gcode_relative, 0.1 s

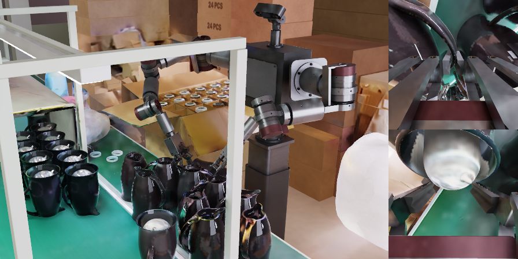R 315 -110 49, -26 39 -88, 84 55 0, 71. L 322 46 104, 51 -29 -81, 80 51 32, 9. Camera 1329 1414 936, -53 -78 -34, -83 56 0

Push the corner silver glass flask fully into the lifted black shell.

T1 G91 G1 X7.4 Y-10.4 Z12.4 A0.0 B0.0 C0.0 S69.9
T2 G91 G1 X0.2 Y0.2 Z0.9 A-0.2 B-0.5 C-0.4 S0.0
